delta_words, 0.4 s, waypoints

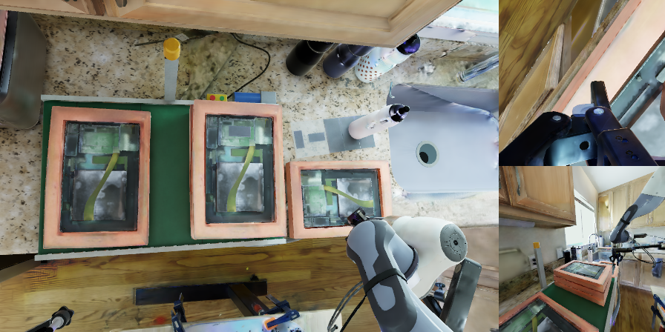R 515 857 -50, -1 100 1, -57 -2 82, 36. Camera 934, 24 96 13, 97 -24 0

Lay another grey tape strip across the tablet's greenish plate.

R right 1 up 6 near 5 tipnear 1 ccw 41 tipright 1 open 1
